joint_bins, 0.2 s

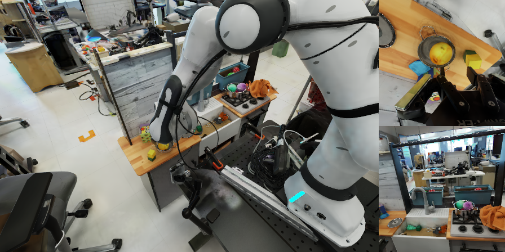R joints 26 48 2 -118 20 185 -24, 567 268 102, 27 15 -95, -50 87 -1, 50. Camera -15 472 781, 60 -40 -70, -56 -83 -1

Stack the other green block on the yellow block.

117 127 130 125 128 132 127 143
